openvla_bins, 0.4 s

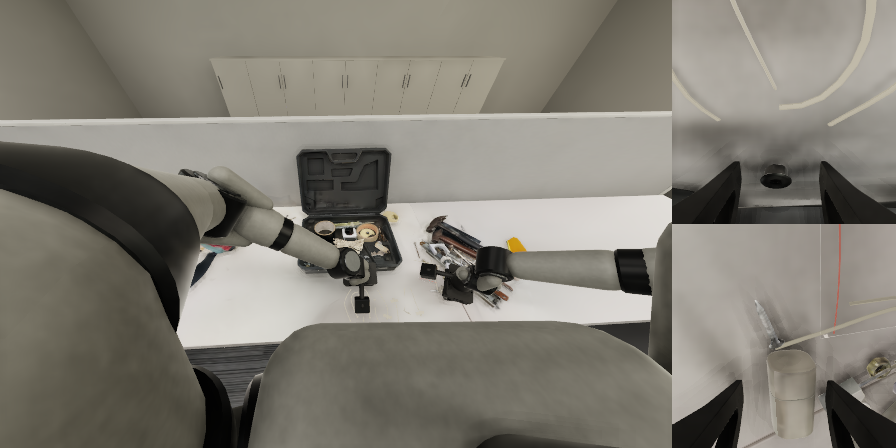R 364 219 611, 7 59 81, 40 -76 52, 45. L 72 186 652, -1 40 92, -100 2 -1, 43. Base. Camera 607, 0 -71 -71

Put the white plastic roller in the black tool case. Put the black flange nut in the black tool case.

127 127 130 129 127 128 131 129 128 128 128 128 128 123 128 128 128
